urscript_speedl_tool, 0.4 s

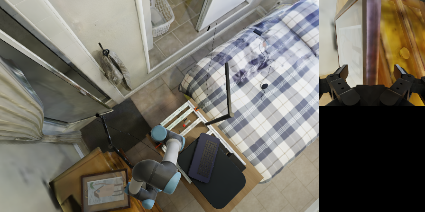R -247 1397 -354, -85 50 -14, 50 86 9, 85. Camera 1544, 0 97 23, 100 0 0

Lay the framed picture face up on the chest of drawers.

speedl(in_tool([0.020, -0.047, 0.020, -0.12, 0.08, 0.06]), a=5)
rq_move(0)
